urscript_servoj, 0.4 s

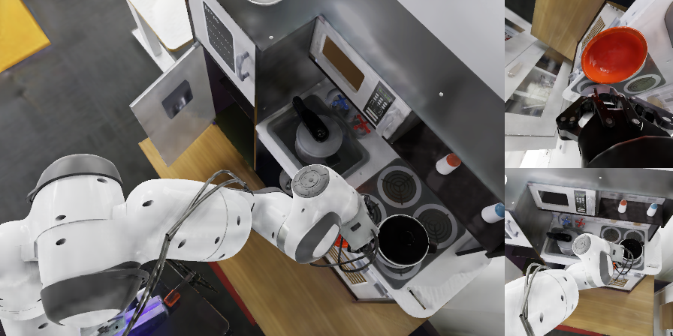R joints -18 24 -18 -118 -39 167 65, 574 -398 79, 26 -48 -84, 88 47 1, 33. Camera 269 -296 1056, 23 21 -95, 67 -74 0
servoj([-0.3089, 0.4270, -0.3109, -2.0548, -0.6817, 2.9116, 1.1400])
rq_move(159)

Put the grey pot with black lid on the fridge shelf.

servoj([-0.3267, 0.3564, -0.2879, -2.1116, -0.6708, 2.8965, 1.0716])
rq_move(254)
